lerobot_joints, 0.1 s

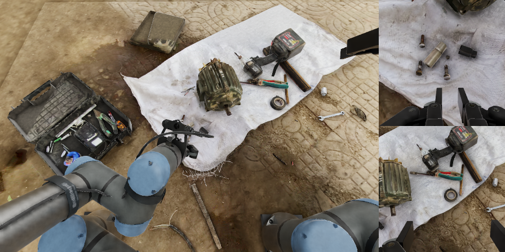R joints -72 -54 -111 -75 83 15, 378 -360 440, 50 2 -86, 1 -100 -2, 88. L joints -118 -77 -153 -7 95 -9, 290 32 118, 52 -17 -84, -31 -95 1, 20. Camera 66 -2 746, 42 2 -91, 2 -100 -1
{"right_j1.pos": -71.9, "right_j2.pos": -54.0, "right_j3.pos": -111.4, "right_j4.pos": -75.4, "right_j5.pos": 82.6, "right_j6.pos": 15.3, "right_grip.pos": 100, "left_j1.pos": -118.0, "left_j2.pos": -77.2, "left_j3.pos": -152.6, "left_j4.pos": -7.2, "left_j5.pos": 95.3, "left_j6.pos": -9.1, "left_grip.pos": 23}

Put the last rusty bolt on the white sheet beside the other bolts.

{"done": true}
